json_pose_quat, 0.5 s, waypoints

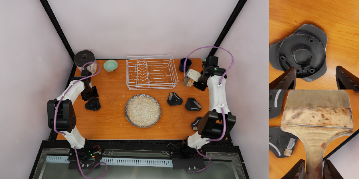R 356 -395 220, 40 -10 -91, 75 -54 39, 18. L 350 287 84, 14 -2 -99, 30 -95 6, 46. Camera -155 -12 967, 54 1 -84, -1 -100 -2
{"right": {"position": [0.356, -0.395, 0.220], "rotation": [0.142, 0.864, 0.457, 0.156], "gripper": 0.018}, "left": {"position": [0.350, 0.287, 0.084], "rotation": [0.020, 0.985, 0.154, 0.069], "gripper": 0.046}}

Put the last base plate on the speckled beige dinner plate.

{"right": {"rotation": [0.142, 0.864, 0.457, 0.157], "gripper": 0.000}, "left": {"position": [0.349, 0.278, 0.032], "rotation": [0.007, 0.987, 0.160, -0.007]}}
